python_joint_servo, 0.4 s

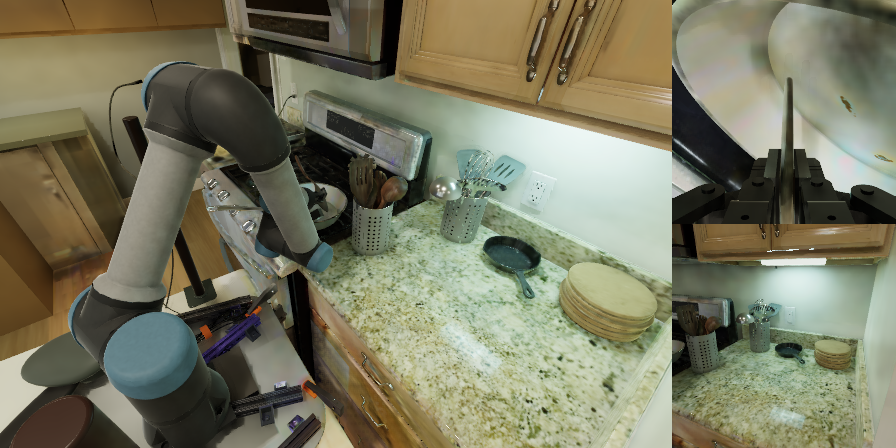R joints -161 -52 124 -221 -80 135, 549 376 104, 74 44 -51, -67 50 -54, 6. Camera 72 -381 664, 47 65 -59, 81 -59 0
arm.servo_j([-2.810, -0.912, 2.165, -3.850, -1.396, 2.352])
arm.gripper.move(0.006)

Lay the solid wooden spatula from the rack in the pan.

arm.servo_j([-2.811, -0.886, 2.157, -3.872, -1.396, 2.351])
arm.gripper.move(0.000)
